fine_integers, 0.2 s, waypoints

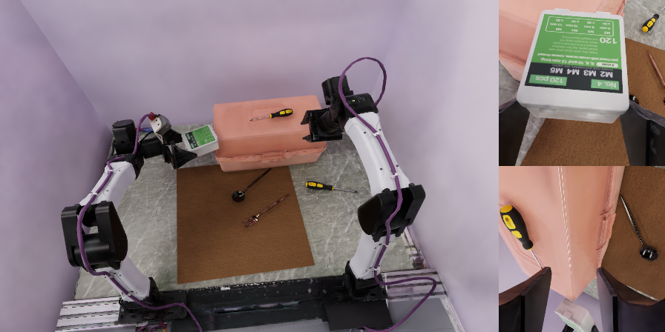R 439 -210 276, 49 7 -87, -87 -3 -49, 43. L 445 176 234, 39 -90 -18, -91 -41 8, 82. Camera -117 5 946, 55 -3 -84, -8 -100 -2
43948,-20997,27552,-19572,18662,-4432,4347,44457,17570,23402,16839,-10173,13355,8199

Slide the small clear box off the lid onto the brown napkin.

46894,-20069,26643,-19857,17971,-4953,4319,44169,20844,25325,17164,-9828,14905,4213
